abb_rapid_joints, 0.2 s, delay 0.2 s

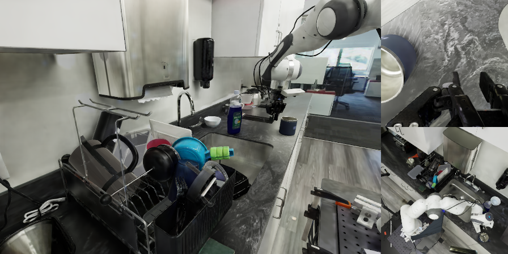R joints -31 40 -23 -91 20 127 -33, 448 -532 118, 2 1 -100, 51 86 2, 32. Camera 256 568 437, 54 -77 -34, -82 -57 -1
MoveAbsJ [-31.3,39.9,-23.2,-91.0,19.6,127.0,-32.8], vmax, fine, tool0;
g_MoveTo 32.0;

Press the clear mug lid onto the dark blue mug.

MoveAbsJ [-18.1,30.5,-22.8,-112.4,16.7,139.2,-25.5], vmax, fine, tool0;
g_MoveTo 31.8;
